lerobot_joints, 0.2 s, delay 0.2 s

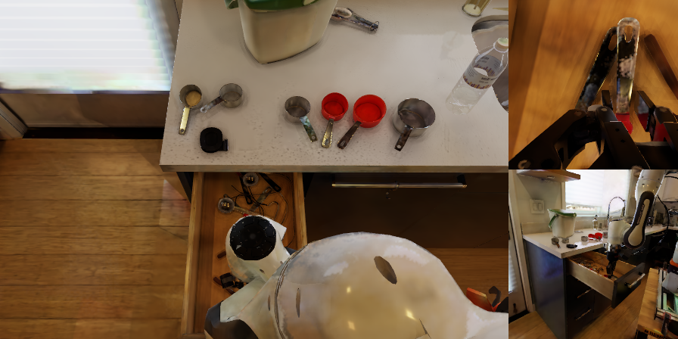R joints -7 9 15 -161 -11 171 15, 356 75 -133, -1 0 -100, -6 100 0, 29. Camera 224 104 691, 44 -11 -89, -24 -97 0
{"j1.pos": -6.8, "j2.pos": 9.0, "j3.pos": 15.3, "j4.pos": -161.1, "j5.pos": -11.2, "j6.pos": 170.5, "j7.pos": 15.3, "grip.pos": 33}

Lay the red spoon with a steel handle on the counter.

{"j1.pos": -5.2, "j2.pos": 10.4, "j3.pos": 13.7, "j4.pos": -160.7, "j5.pos": -13.2, "j6.pos": 171.7, "j7.pos": 17.1, "grip.pos": 33}
